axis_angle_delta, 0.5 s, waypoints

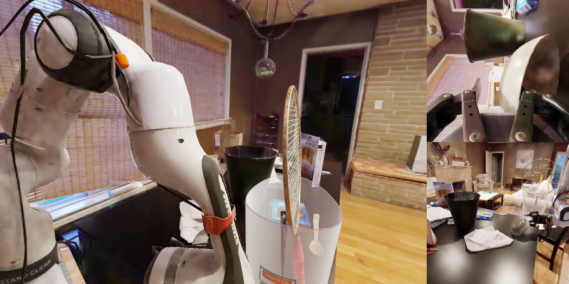R 419 -221 131, 87 50 -1, 0 -1 -100, 50. Camera -6 -596 531, 71 68 -20, 70 -72 2

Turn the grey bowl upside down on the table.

position: -1.9 -0.8 -3.6; rotation: -0.47 0.88 -0.06 19.0; gripper: 8.0
